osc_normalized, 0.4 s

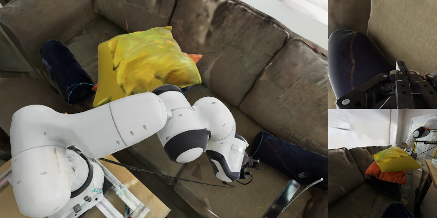R 555 -473 236, 39 -74 -55, -25 49 -84, 0. Camera 87 -297 1316, 33 30 -89, 67 -75 0

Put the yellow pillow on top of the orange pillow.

[0.000, 0.000, 0.000, 0.000, 0.000, 0.000, 0.99]
